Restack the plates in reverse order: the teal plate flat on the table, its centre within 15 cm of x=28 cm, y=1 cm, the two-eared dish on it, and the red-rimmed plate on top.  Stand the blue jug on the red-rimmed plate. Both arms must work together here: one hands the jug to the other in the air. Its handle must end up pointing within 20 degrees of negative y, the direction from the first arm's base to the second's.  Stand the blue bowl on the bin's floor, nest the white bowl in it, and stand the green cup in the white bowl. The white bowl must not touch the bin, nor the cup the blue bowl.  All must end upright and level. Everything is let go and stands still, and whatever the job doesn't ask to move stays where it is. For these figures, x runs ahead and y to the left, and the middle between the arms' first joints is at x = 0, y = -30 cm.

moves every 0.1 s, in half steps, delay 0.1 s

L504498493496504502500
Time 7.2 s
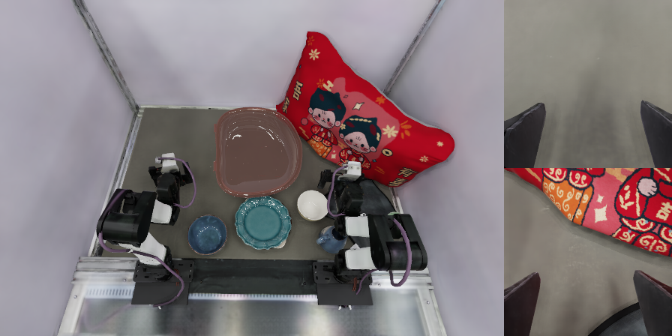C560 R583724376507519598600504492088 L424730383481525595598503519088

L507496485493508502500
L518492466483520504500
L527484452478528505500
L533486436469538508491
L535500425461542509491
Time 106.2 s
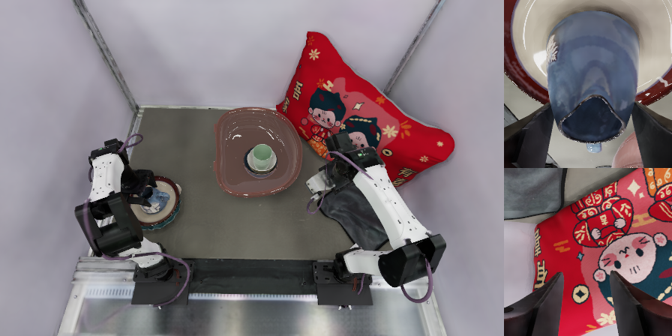C560 R583695359520591536450478584044 L412722346501600497507503600071

L500502503500500500518
L499502504500500500518
L499500504502500501517
L497500503
L497500503
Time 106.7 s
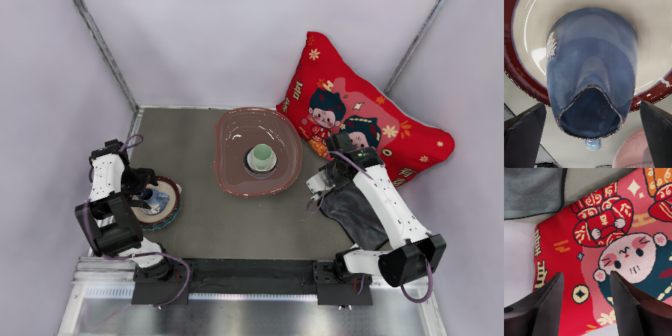C560 R583695359520591536450478584044 L412723346501600497507503600087

L497500503
hold
L500490503
L500482503
L500456503
L500432503
L509418502501504498500
L522420495498508499500
L550440487500520497500
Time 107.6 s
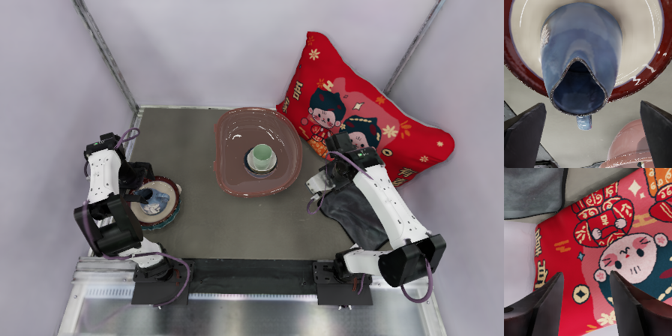C560 R583695359520591535450479584044 L411715348500600500507500600087

L573454485500530497500
L590466487504538498500
L596470489507540498500
L594474490508540499500
L594480490507542498500
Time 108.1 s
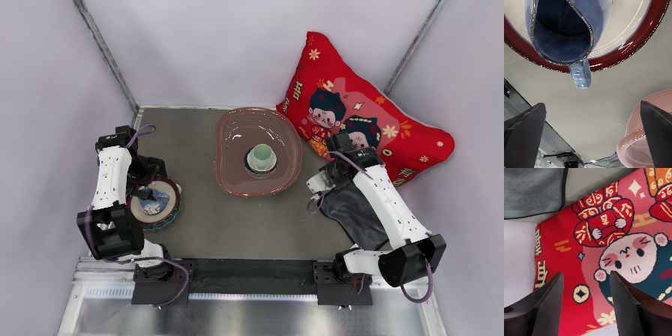C560 R583695359520591535450479584044 L423709348500600502526498596087

L593484489506542500500
L591488488506540500500
L591486488507540498500
L591484491510538498500
L588482495513538497500
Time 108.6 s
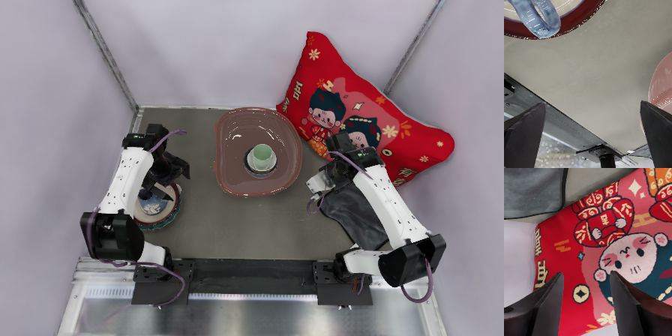C560 R583695359520591535450479584044 L439707347502600505550495586087

L581482500513534497500
L565480507513526497500
L553480511513520497500
L548480514513516497500
L544484513511516496500
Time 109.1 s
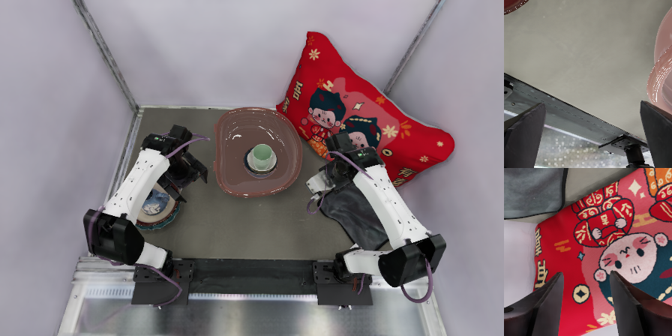C560 R583695359520591535450479584044 L453706345504600507568492573087

L541488513510514498500
L534488515510512498500
L530490514507510498500
L527490515507508498500
L527490515507508498500
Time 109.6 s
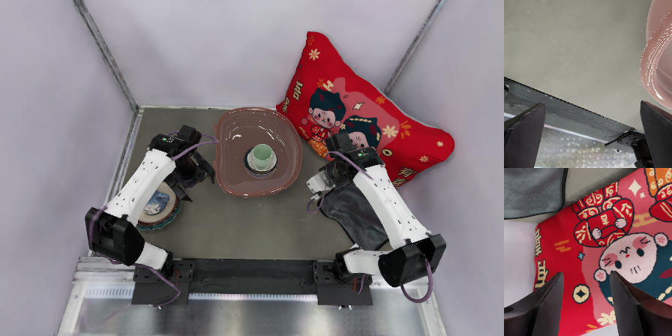C560 R583695359520591535450479584044 L459705345506599510574489567087

L530490514508510499500
L528488513508510499500
L521488515507506498500
L514490514506504500500
L510492513
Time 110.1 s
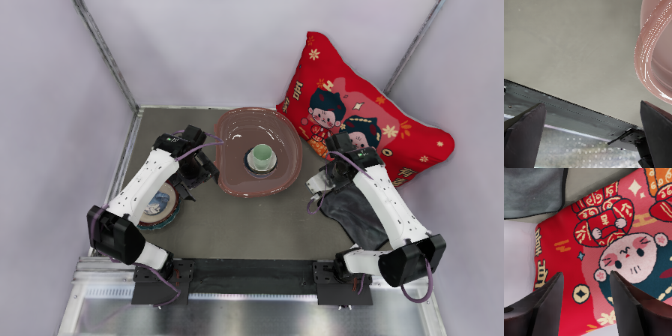C560 R583695359520591535450479584044 L462705345507599511576488563087

L510492513
L510492513
L509492511
L505496507
hold
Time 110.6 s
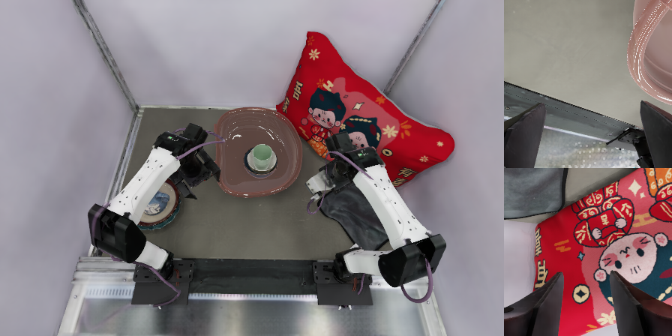C560 R583695359520591535450479584044 L463704347507599512577487563087

hold
hold
hold
hold
hold
hold
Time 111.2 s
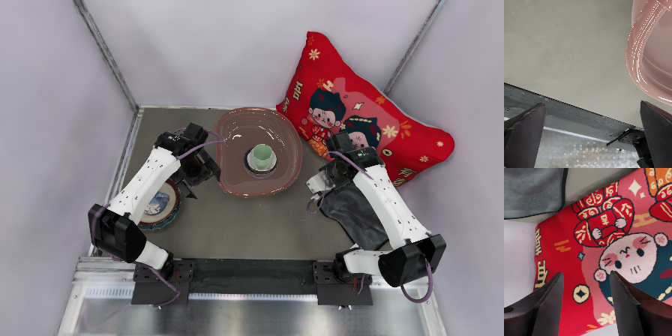C560 R583695359520591535450479584044 L463704347507599513577486562087

hold
hold
hold
hold
hold
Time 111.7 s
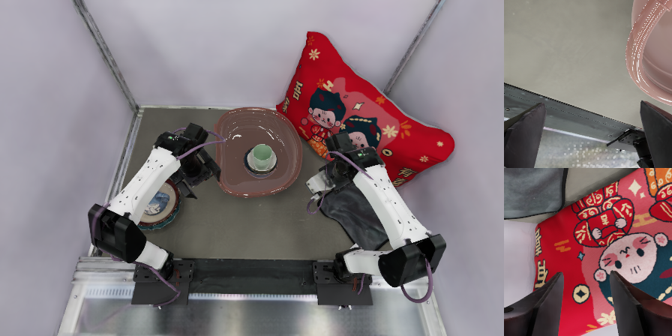C560 R583695359520591535450479584044 L463704347507599513577486562087

hold
hold
hold
hold
hold
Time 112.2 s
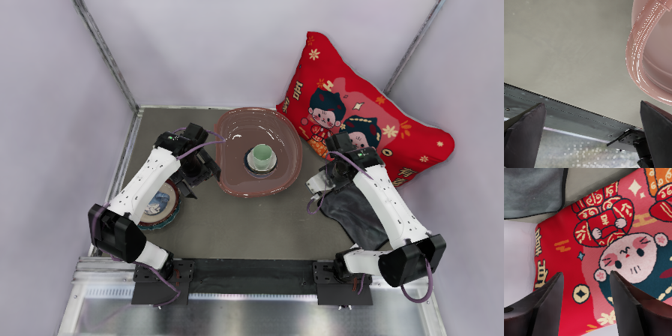C560 R583695359520591535450479584044 L463704347507599513577486562087

done
